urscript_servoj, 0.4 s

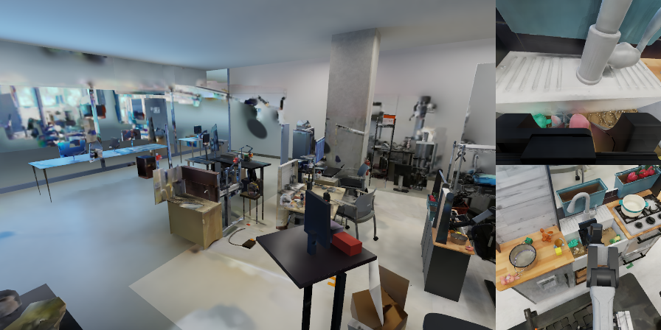R joints -25 181 124 21 -14 -18, 592 -246 100, 82 -12 -57, -6 -99 12, 54. Camera 1027 2990 1475, 56 -79 -25, -81 -58 0
servoj([-0.4372, 3.1629, 2.1696, 0.3683, -0.2406, -0.3149])
rq_move(69)

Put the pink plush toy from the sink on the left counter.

servoj([-0.4347, 3.2459, 2.3049, 0.3090, -0.2365, -0.3119])
rq_move(66)
